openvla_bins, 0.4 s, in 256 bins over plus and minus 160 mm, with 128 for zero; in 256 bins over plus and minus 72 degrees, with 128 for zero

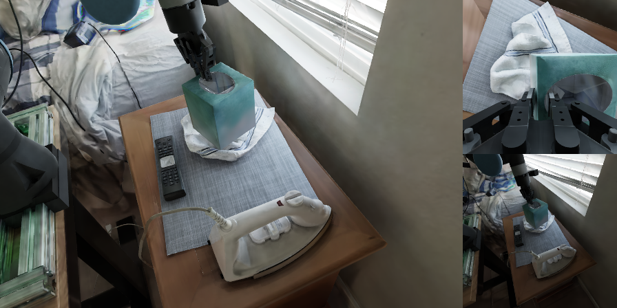R -62 -174 659, 22 73 65, 61 41 -68, 16. Camera 554, -12 -66 -74

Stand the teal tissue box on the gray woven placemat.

130 142 115 129 131 132 48
